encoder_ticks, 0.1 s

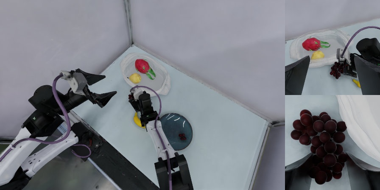R joints 52 135 97 0 -7 -15, 362 182 30, 38 69 -61, 91 -38 14, 58. L joints -2 30 41 -12 15 5, 254 264 323, 96 -28 0, -28 -96 -6, 88. Camera 149 1 751, 33 25 -91, 60 -80 0
2638,3587,3154,2044,1964,1876,58,2031,2384,2511,1911,2220,2100,88

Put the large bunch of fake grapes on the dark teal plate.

2619,3439,3004,2039,1918,1839,18,2031,2384,2511,1911,2220,2100,88
